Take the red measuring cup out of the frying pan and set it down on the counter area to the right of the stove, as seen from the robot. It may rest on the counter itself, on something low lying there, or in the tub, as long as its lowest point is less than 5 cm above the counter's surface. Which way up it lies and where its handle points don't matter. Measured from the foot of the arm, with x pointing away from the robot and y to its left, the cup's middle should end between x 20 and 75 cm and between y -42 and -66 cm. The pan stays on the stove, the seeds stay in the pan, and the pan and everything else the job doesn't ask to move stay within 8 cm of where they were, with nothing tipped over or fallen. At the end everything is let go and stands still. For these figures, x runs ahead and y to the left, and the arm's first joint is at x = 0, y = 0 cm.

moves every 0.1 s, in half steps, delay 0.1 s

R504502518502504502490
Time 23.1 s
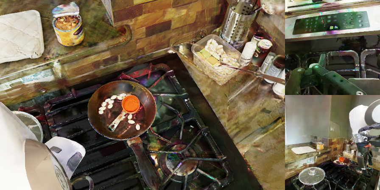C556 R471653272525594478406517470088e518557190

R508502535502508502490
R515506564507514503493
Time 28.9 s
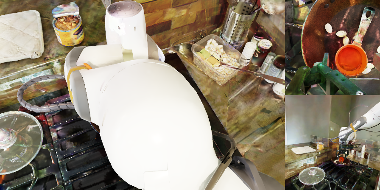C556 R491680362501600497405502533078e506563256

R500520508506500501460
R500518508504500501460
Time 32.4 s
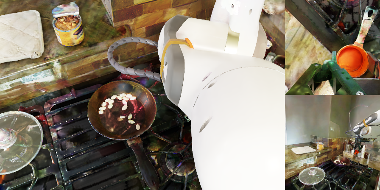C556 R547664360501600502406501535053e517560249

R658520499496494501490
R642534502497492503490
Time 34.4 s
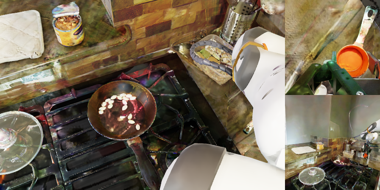C556 R588679358501600501405501533053e529570262

R497498497
R497498497
R497498497
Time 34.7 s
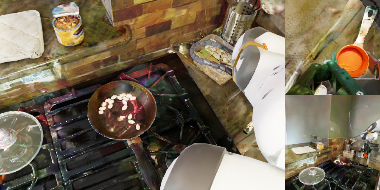C556 R588679358501600500405501533053e529570263

hold
hold
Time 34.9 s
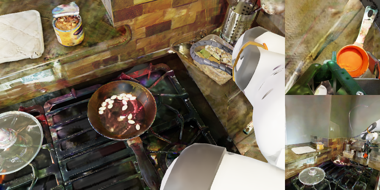C556 R588679358501600500405501533053e529570263

hold
R506512501
R513528501
R519550502
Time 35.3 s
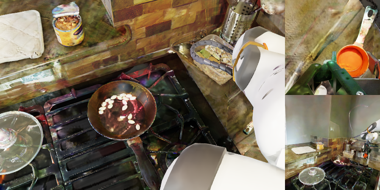C556 R588679358501600500406500533053e529570263

R524566505
R523574511
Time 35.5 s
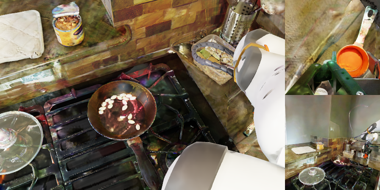C556 R588682357500600499406500533053e530571264

R522576515
R516568517
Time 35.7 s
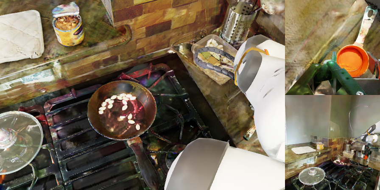C556 R590687356499600498406500533053e531573266

R510558518
R508542517
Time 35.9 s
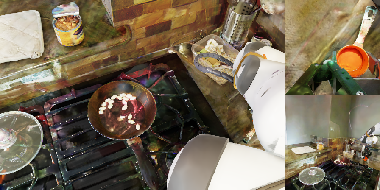C556 R591692356499600498406500533053e532575268

R506530517
R506518517
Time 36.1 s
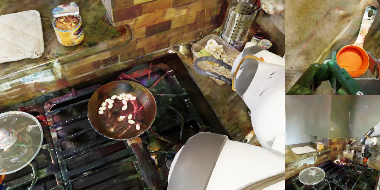C556 R591695356499600497406500533053e532576269

R504510518
R504508516
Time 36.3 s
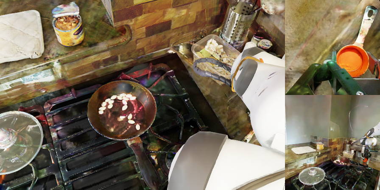C556 R591696357499600497406500533053e533576269

R504506516
R503506514
R505506513
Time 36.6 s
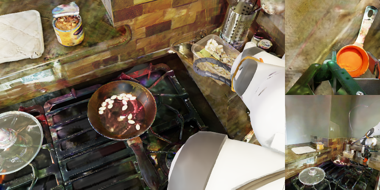C556 R591696357499600498406500533053e533576269

R502508510
R501506506
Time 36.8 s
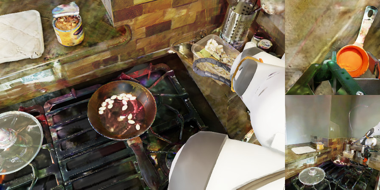C556 R591696358500600499406500533053e533577270

R500504502
hold
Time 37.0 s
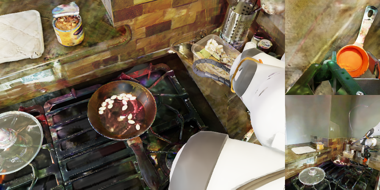C556 R591697359501600500406501533053e533577270

hold
R500500498500500500516
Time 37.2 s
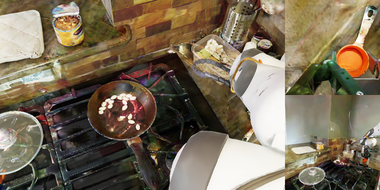C556 R592697359501600500406501533053e533577270

R500500498500500500516
R500500498498500500516
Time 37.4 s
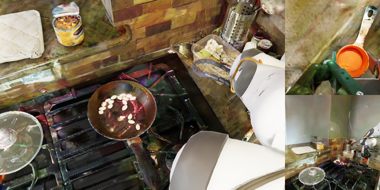C556 R592697359501600500406501533053e533577270

R499500496498500500509
hold
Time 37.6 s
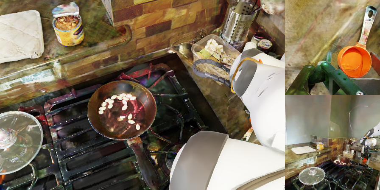C556 R592697359501600500406501533069e533577270

hold
hold
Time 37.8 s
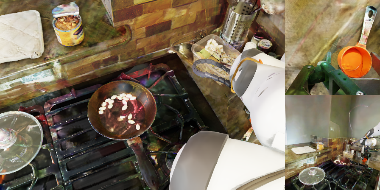C556 R592697359501600500406501533069e533577270

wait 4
R500482498498500500512
R500466498500500500512
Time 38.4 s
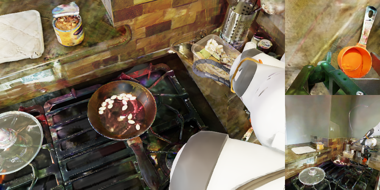C556 R592697359501600500406501533070e533577270

R500440498500500500509
R500416498
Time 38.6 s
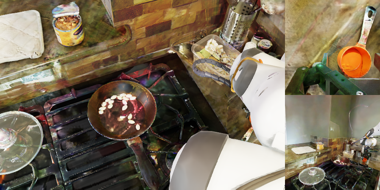C556 R591696359500600500405500533080e533577270

R499396494
R501388494
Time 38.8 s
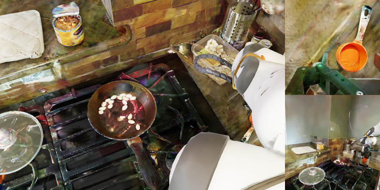C556 R591692360500600501405500533080e533575268

R502396491
R502408489
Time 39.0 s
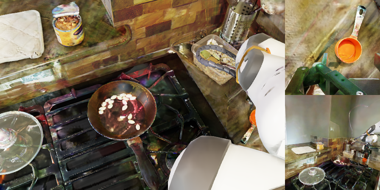C556 R591684360499600501405499532080e532573266

R502438489
R502464491
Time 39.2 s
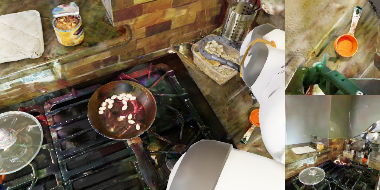C556 R591678360499600501405499532080e531571264

R502482491
R503490493
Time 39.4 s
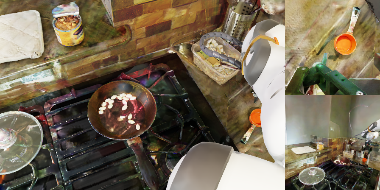C556 R591676359499600501405499532080e531570263

R503490493
R503490493
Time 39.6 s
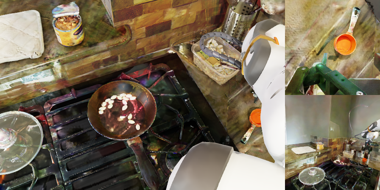C556 R591676359499600501405499531080e531570263

R503490495
R502490498
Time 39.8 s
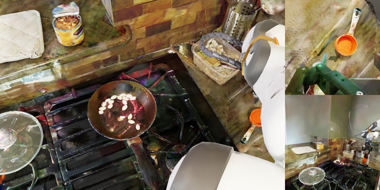C556 R591676359500600500405500531080e531570263

R498492498
R496496501
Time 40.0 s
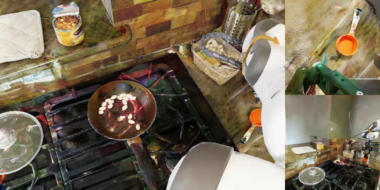C556 R592675359500600500405500532080e531570263

hold
hold
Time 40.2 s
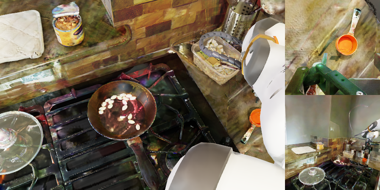C556 R592674359501600500405501533080e531570263

hold
hold
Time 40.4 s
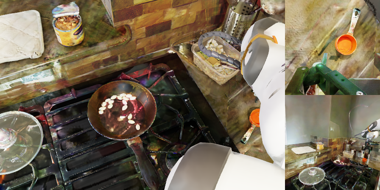C556 R591674359501600500406501533080e530570263

hold
hold
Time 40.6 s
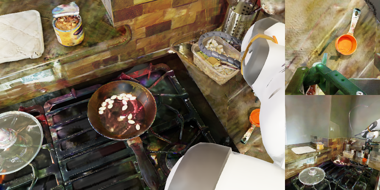C556 R591674359501600500406501533080e530570263

hold
hold
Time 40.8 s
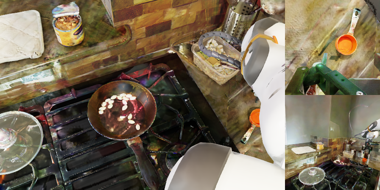C556 R591674359501600500406501533080e530570263

hold
hold
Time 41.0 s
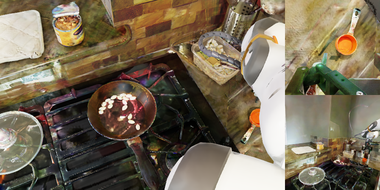C556 R591674359501600500406501533080e530570263

hold
hold
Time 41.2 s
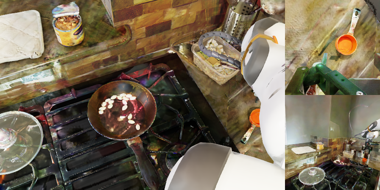C556 R591674359501600500406501533080e530570263

hold
hold
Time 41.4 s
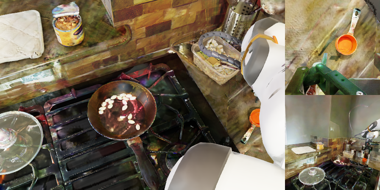C556 R591674359501600500406501533080e530570263

done
